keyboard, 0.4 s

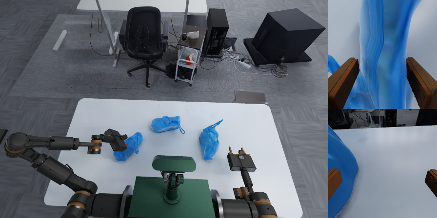R 478 1079 309, 5 37 93, 100 3 -7, 72. L -260 1075 356, 31 93 21, 56 0 -83, 38. Camera 1210, 0 87 50, 100 0 0

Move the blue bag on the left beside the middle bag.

L> r12 x38
